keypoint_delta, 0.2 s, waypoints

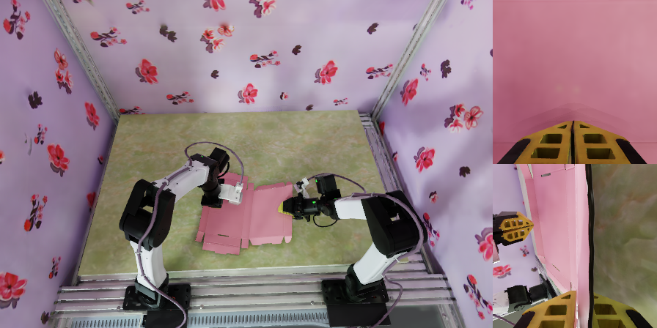R 129 930 419, -88 46 9, 46 89 -5, 2. L -93 934 445, 14 99 -3, -11 -1 -99, 0. Camera 986, 1 84 55, 100 -1 0

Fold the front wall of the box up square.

R500502500502503503498495504 L503516498491501507491500507
